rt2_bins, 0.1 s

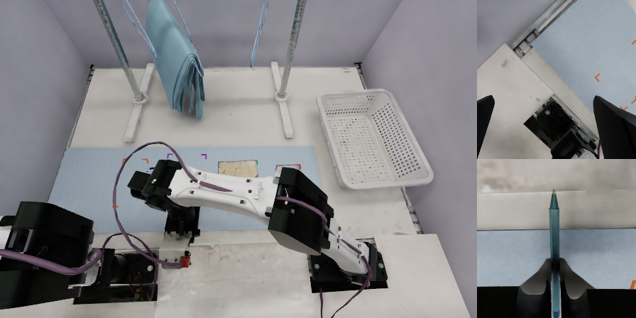R 110 123 49, -34 0 -94, -1 100 1, 7. L 60 496 332, 49 43 -75, 74 -66 11, 90. Camera -10 7 692, 44 -3 -90, -1 -100 3

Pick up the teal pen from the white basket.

0 128 129 127 128 128 128 255 128 128 128 128 128 128 0
